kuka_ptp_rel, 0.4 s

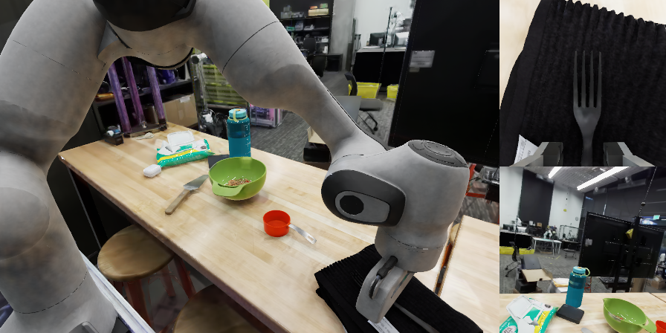R joints -12 39 -42 -115 40 138 -112, 355 -474 56, -1 1 -100, 98 -21 -1, 30. Camera -32 -474 488, 70 55 -46, 60 -80 -4

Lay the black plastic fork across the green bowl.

PTP_REL {A1 0.92, A2 0.77, A3 -1.09, A4 0.24, A5 1.29, A6 -0.54, A7 -0.75}
GRIP(29.9)
